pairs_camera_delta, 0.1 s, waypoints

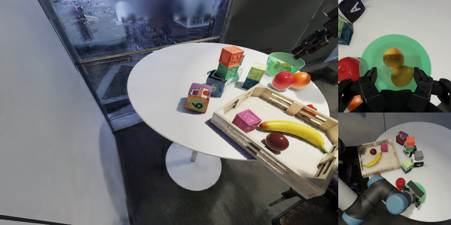R 575 -268 608, -44 44 79, 47 -63 62, 65. Camera 378, -1 -68 -73

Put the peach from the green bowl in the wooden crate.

position x=-30 y=+27 z=+51 rotation rx=+1.3 ry=-3.4 rz=-4.3 grip=-1
